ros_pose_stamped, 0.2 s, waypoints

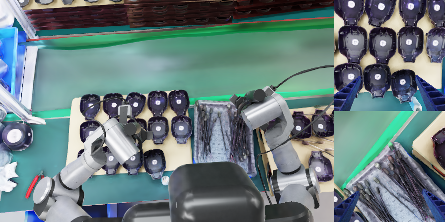R 428 -277 171, 39 -12 -91, -70 -68 -21, 103. L 360 159 186, 36 -8 -93, -1 -100 8, 93. Camera 59 56 1223, 35 -2 -94, -8 -100 0
right_pose: {position: {x: 0.4280, y: -0.2771, z: 0.1706}, orientation: {x: -0.892, y: 0.400, z: -0.208, w: 0.025}}
right_gripper: {position: 0.1034}
left_pose: {position: {x: 0.3595, y: 0.1593, z: 0.1864}, orientation: {x: 0.983, y: 0.002, z: 0.181, w: 0.041}}
left_gripper: {position: 0.0931}

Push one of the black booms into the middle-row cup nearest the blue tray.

right_pose: {position: {x: 0.4270, y: -0.2703, z: 0.1503}, orientation: {x: -0.820, y: 0.563, z: -0.107, w: -0.006}}
left_pose: {position: {x: 0.3617, y: 0.1114, z: 0.1513}, orientation: {x: 0.969, y: 0.086, z: 0.208, w: 0.100}}
left_gripper: {position: 0.0531}
